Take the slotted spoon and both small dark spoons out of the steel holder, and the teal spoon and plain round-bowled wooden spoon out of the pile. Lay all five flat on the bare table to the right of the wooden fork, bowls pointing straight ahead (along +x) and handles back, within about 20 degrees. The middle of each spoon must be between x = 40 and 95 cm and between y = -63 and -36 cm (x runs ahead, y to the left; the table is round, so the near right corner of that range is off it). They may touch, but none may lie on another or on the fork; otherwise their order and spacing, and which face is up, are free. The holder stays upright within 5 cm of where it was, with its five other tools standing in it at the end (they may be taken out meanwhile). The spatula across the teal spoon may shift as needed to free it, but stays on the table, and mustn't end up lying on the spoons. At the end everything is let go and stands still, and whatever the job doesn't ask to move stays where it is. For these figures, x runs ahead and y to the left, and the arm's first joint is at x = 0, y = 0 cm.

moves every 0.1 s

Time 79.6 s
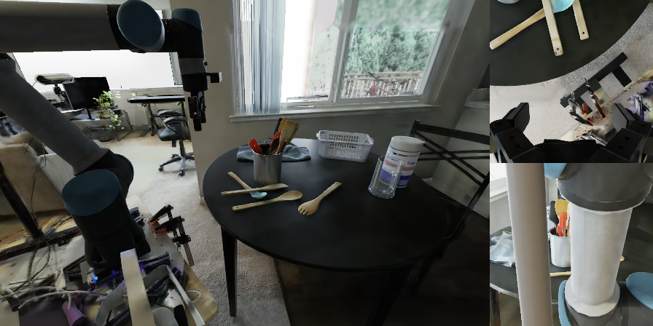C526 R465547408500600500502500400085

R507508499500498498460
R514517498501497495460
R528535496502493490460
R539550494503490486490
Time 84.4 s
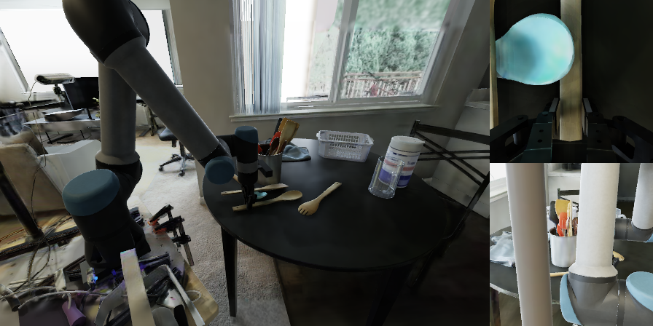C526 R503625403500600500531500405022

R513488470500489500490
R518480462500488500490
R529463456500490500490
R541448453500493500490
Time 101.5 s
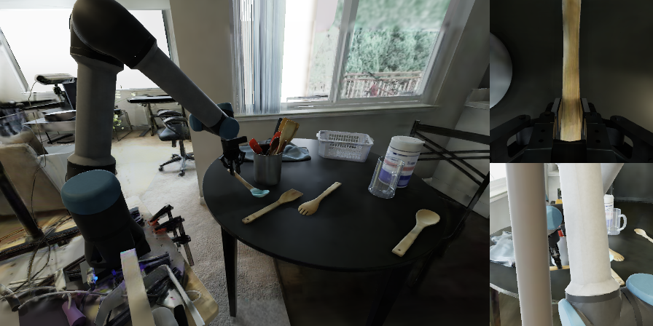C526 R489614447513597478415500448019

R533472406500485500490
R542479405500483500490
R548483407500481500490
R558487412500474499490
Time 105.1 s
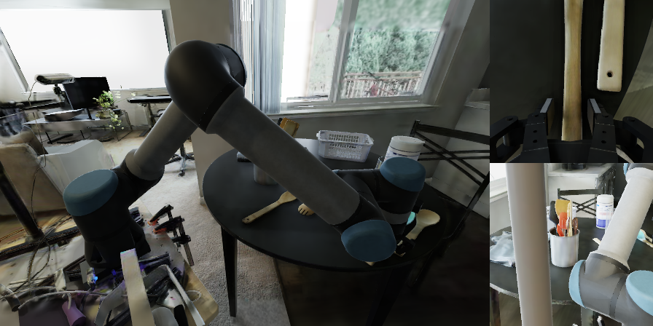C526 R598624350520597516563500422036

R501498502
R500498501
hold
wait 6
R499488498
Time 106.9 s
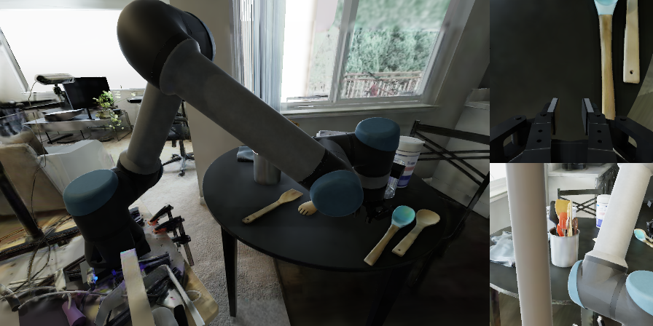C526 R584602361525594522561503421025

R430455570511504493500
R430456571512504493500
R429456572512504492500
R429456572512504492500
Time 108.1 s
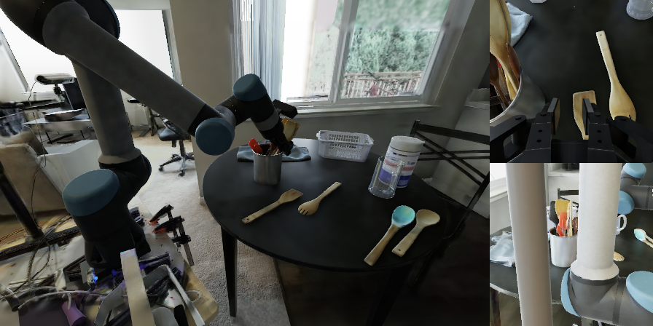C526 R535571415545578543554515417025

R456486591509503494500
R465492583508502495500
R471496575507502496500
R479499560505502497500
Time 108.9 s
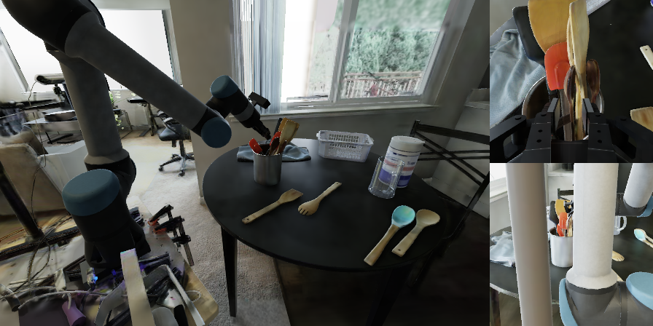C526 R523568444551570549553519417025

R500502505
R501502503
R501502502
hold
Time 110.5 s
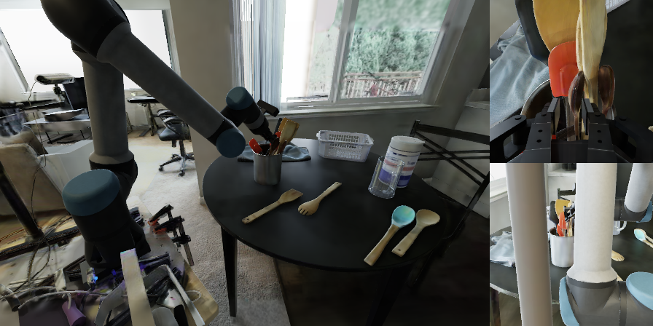C526 R528575450543569559563524426025

R515523518501497500500
R510516514
R506510510
R503506506500500500475
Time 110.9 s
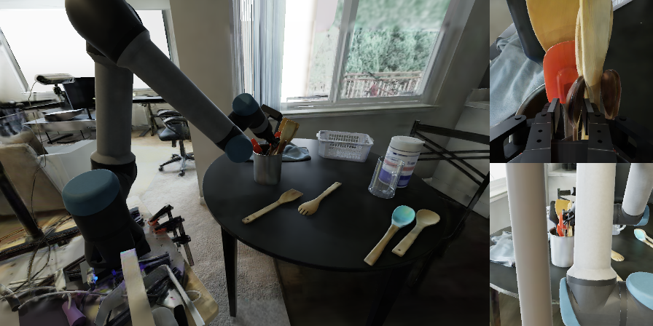C526 R532580454541568560565524428025

R501503503500500500475
R501502502500500500475
hold
R500501501500500500488
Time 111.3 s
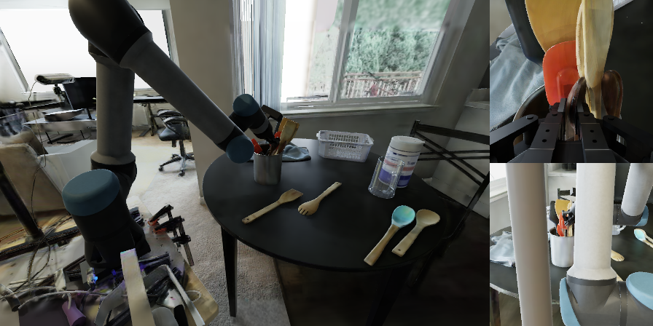C526 R532580455541568560565524428008

R500501500500500500491
R500500500500500500491
R502489500500500500491
R505478501
R508463503
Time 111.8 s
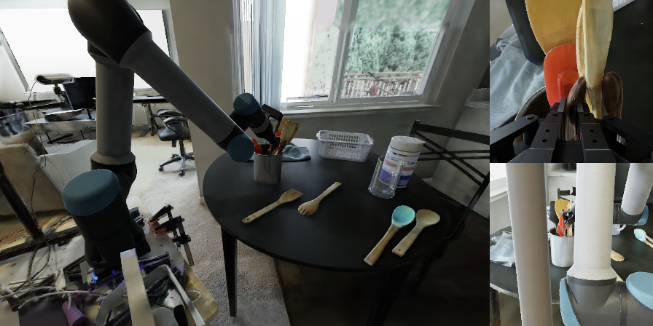C526 R533579455541569560565524428008

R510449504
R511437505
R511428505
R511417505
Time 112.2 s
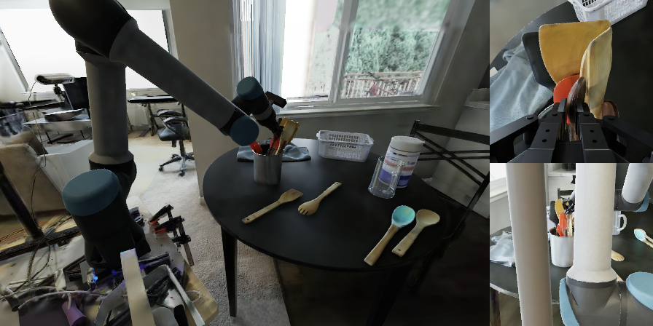C526 R535566456541569560565524428008

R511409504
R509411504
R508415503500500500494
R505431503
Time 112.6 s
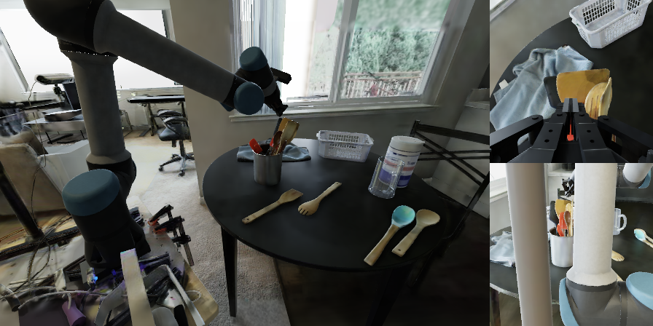C526 R538548457541569560565524428001

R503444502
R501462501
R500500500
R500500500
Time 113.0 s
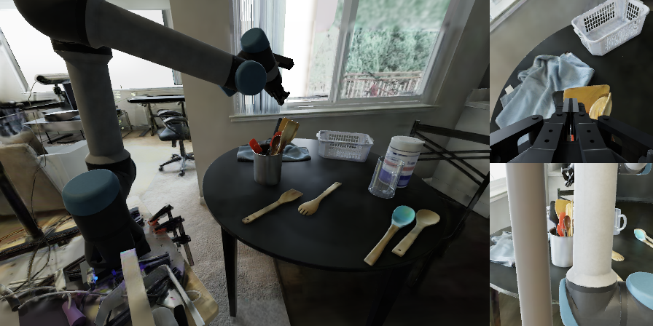C526 R539537458541569560565524428001

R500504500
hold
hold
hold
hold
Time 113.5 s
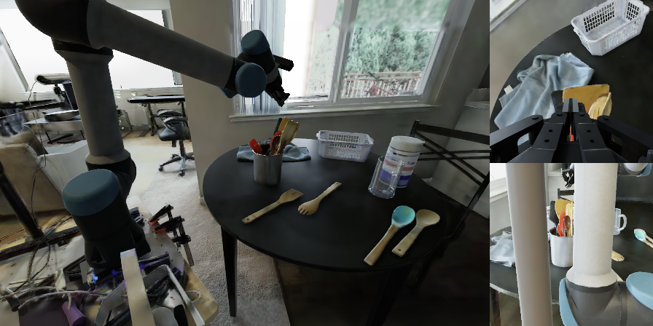C526 R539538458541569560565524428001

R494505500497504499519
R490510501495509498519
R480520502489518496519
R472528503485525494519
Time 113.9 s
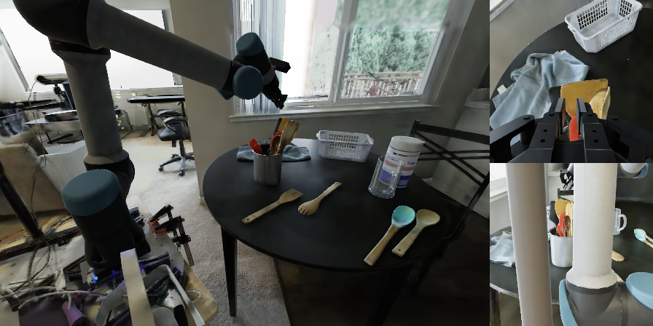C526 R537541458546571554560520423017

R463537503480534491506
R457544503476541489500
R458549502476541488500
R461552501476540488500
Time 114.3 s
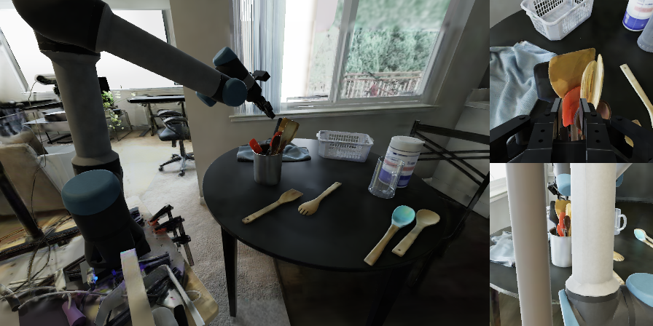C526 R528552459563575523534500406019

R471551500480533490500
R480550500484527492500
R488543499488519494500
R493536500491514495500
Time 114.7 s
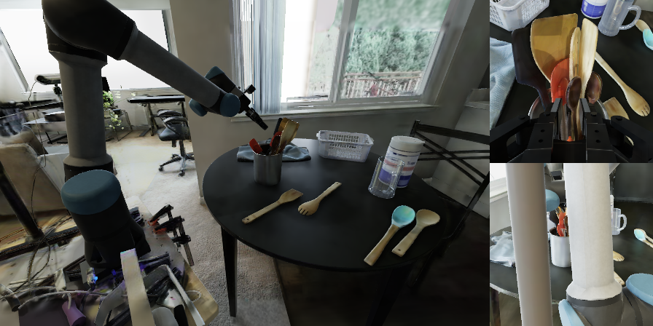C526 R523564459570571496510485402019

R497524500494509497500
R499514500497505498500
R500507500499503499500
R500503500
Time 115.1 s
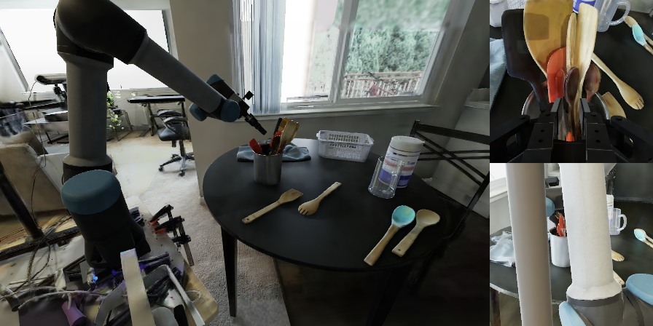C526 R522569459571570489504481402019

hold
hold
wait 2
R508506501499501501500
R515512501497501502500
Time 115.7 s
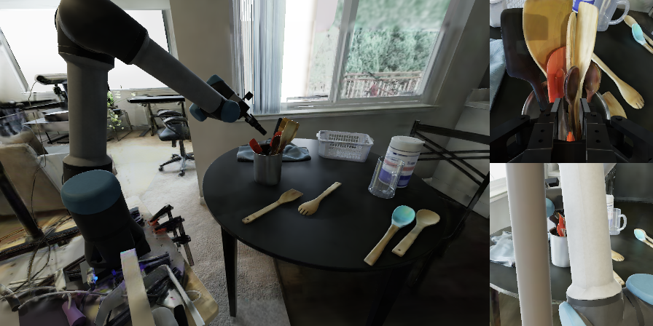C526 R522569459571570489503481402019

R521518501496502503500
R526522501495503503500
R526523499496503503500
R525523498497502502500
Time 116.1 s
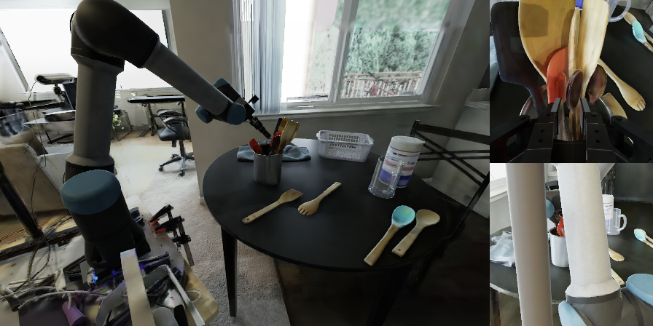C526 R528574460569571485502478403019

R523521496
R521520494
R519517493
R517515492
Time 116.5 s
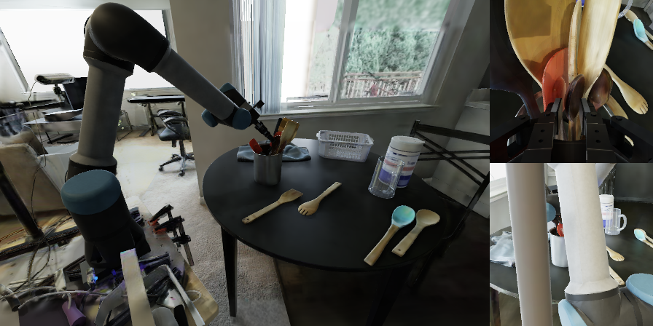C526 R533579458568571484501477403019

R512511493
R508507495
R505505498500500500481
R502503500500500500481
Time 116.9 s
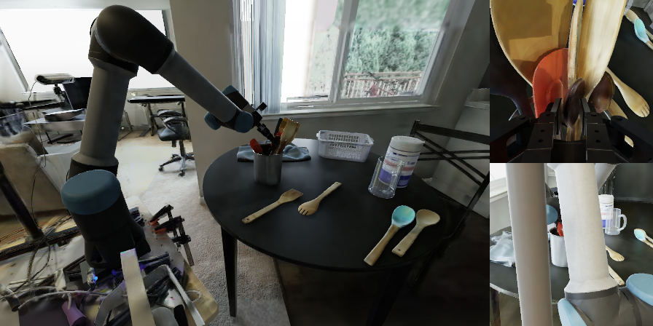C526 R535581457569571484501477403019

R501502501500500500481
hold
R501501500500500500492
R500501500500500501492
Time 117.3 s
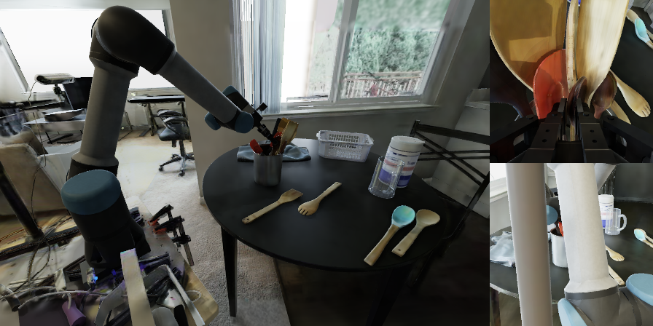C526 R535581458569571484501477403008

R500501500500500501492
hold
hold
hold
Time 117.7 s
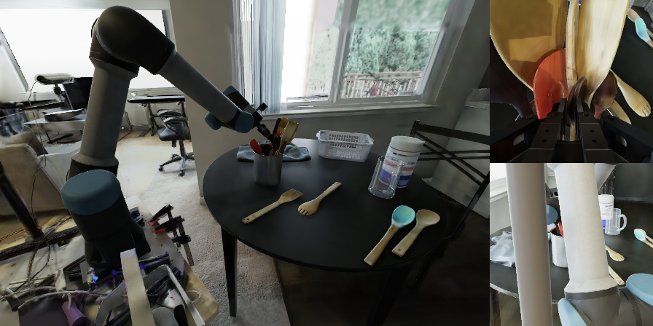C526 R535581458568571484501477403008

hold
R503489500
R505478502
R508462503
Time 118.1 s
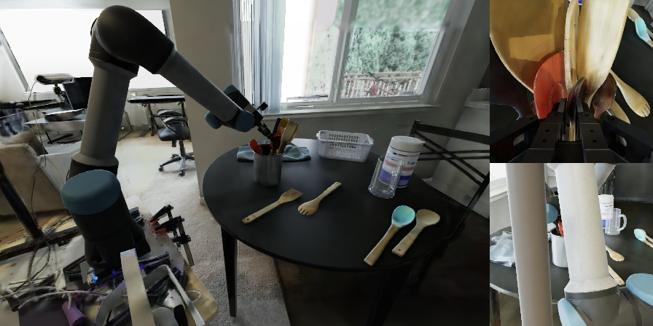C526 R536580458568572483501476403008

R511448504
R512436505
R512427505
R512417505
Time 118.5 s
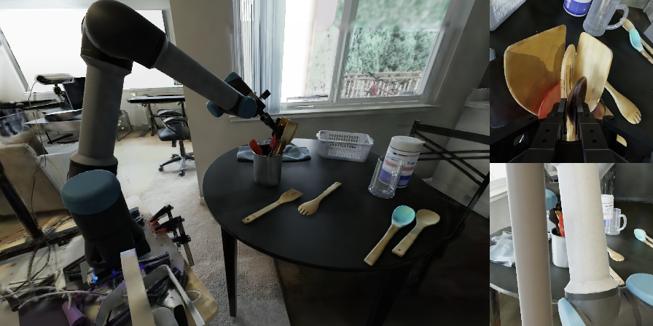C526 R538569459567572483501476403008

R512408505
R510411504
R509415503
R507430502
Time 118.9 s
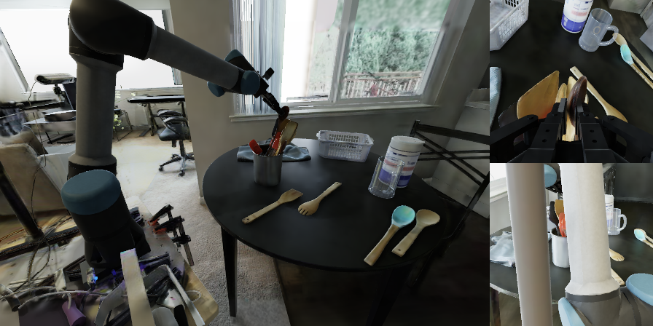C526 R541547460567572483501476403008

R505444502
R503461501
R502475501
R501485500
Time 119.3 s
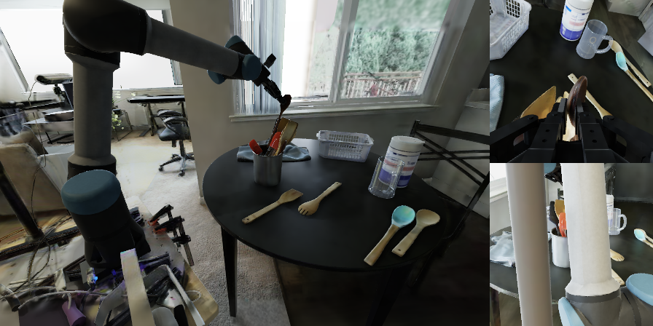C526 R542537461567572483501476403008

R500490500
R500493500
R500494500
R500495500
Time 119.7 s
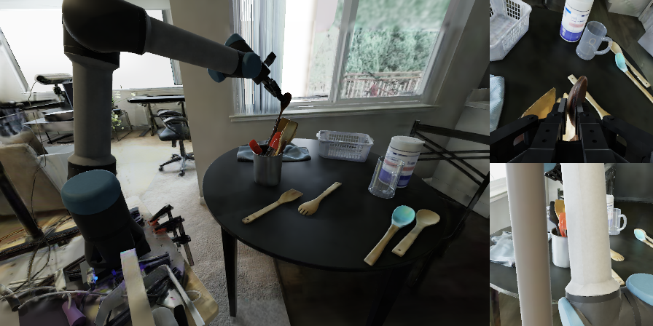C526 R542536461567572483501476403008

R500497500
hold
hold
hold
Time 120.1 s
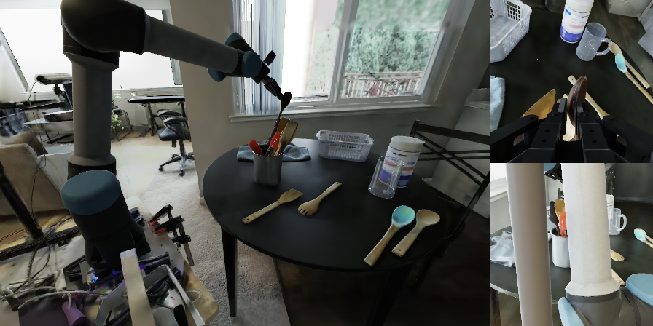C526 R542535461568572484501477403008

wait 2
R503502489499500502492
R506503478497500505492
R513506456494499510492
R519508437492499515492
R527517421489498519492
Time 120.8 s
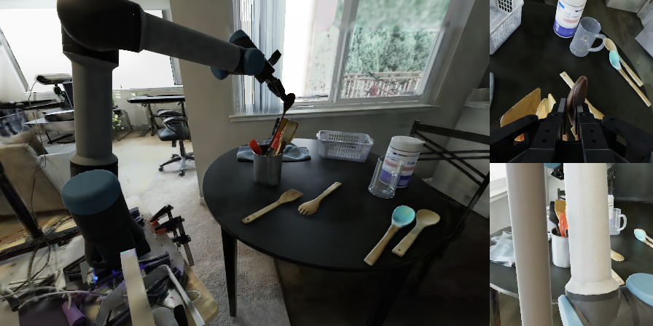C526 R545535452563575481503473404008

R533525410488498522492
R540539410487498524492
R546549412486498525492
R551561420486498524492
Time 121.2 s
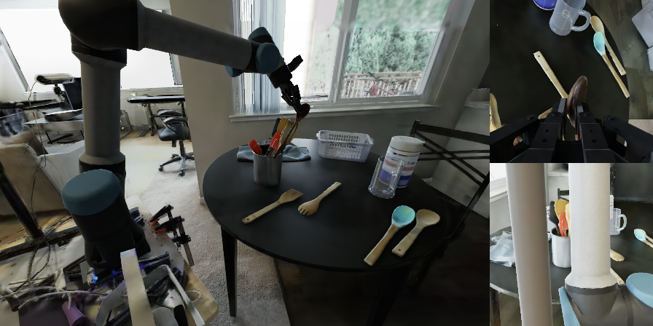C526 R554543431549583473511464407008

R554570426487498524492
R556576430487498524492
R557579433487498524492
R557581434487498524492
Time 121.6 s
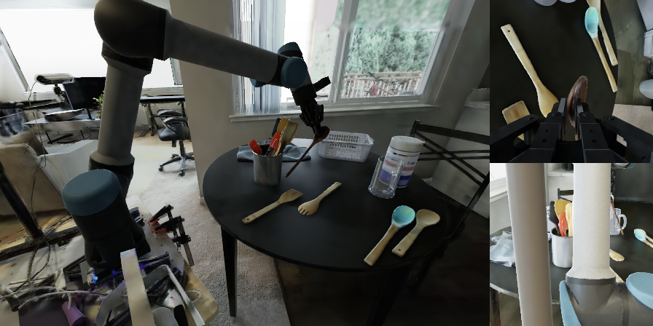C526 R568559414533587464520457412008

R557582435487498523492
R557582435487498523492
R557582435487498523492
R557582435487498523492
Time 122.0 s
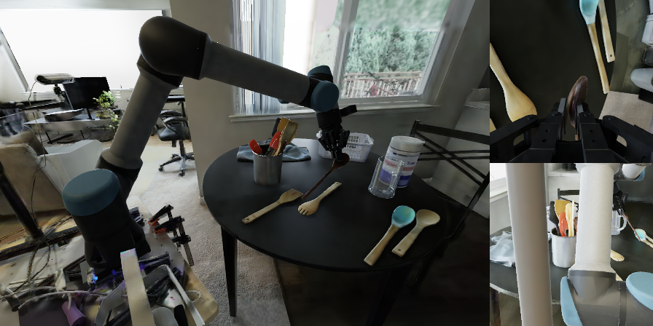C526 R580576400519588456528452417008

R557582435487498523492
R554579439488499522492
R550575443489499521492
R541567452490499518492
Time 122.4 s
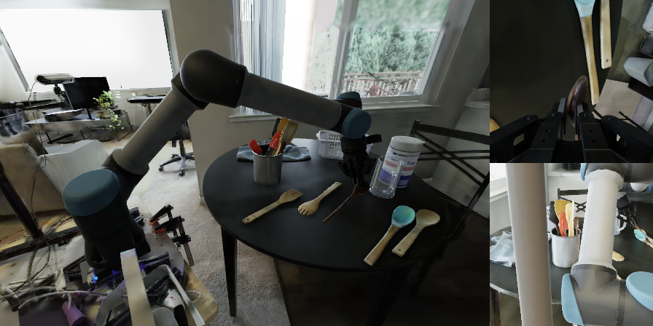C526 R595596384503584447540450423008

R533560461492499516492
R524554470494499511492
R519551476496500507492
R513550482498500504492
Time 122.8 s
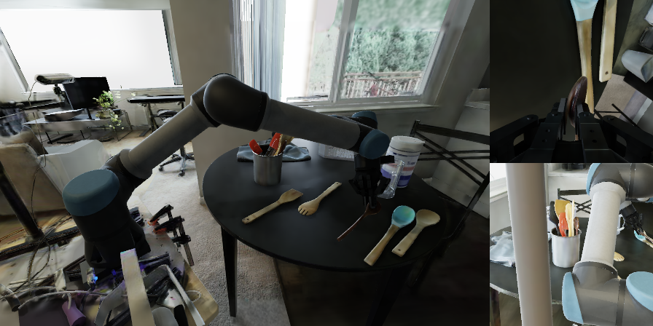C526 R602608376495581442545450426008

R510550486
R507546490
R505542492
R503531494
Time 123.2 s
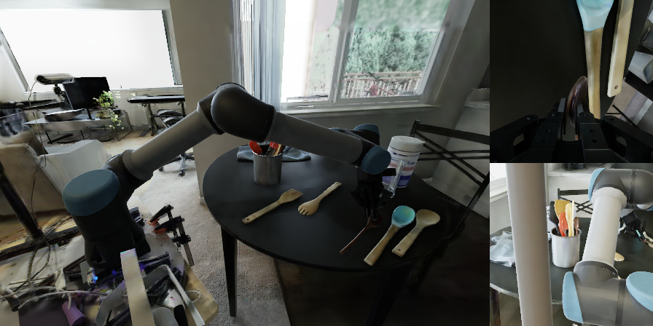C526 R604618373494581442545450426008

R502522496
R501514497500500501514
R500510498500500501512
R494507505500500501512
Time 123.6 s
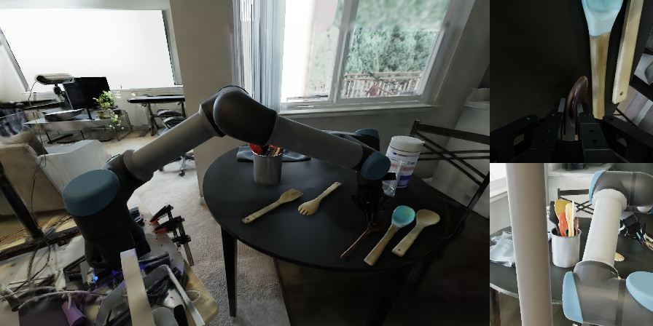C526 R605621372494581442545450426008

R488506511500500501512
R484505515
R482503518
R486501515
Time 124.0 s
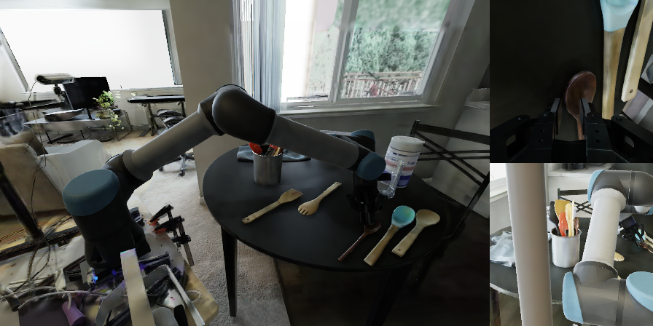C526 R602623375493581441546450426020

R490500511
R494499507
R497499505
R498498503
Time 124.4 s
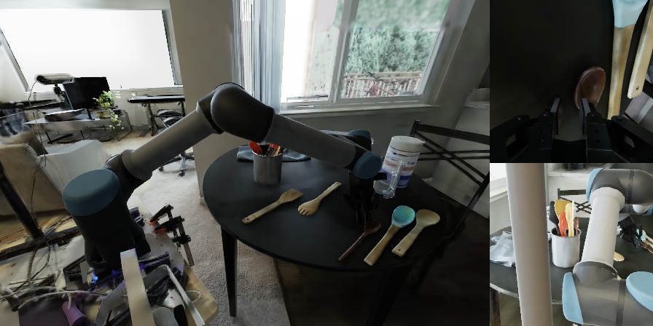C526 R600623377493581441546450426020

R499498503
R499498502
R499499502
hold
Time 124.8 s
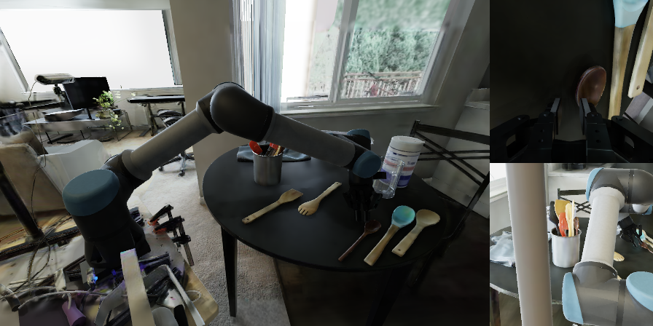C526 R600623377494581442546450426020

hold
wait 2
R501490504
R501480508
R496462517502499499500
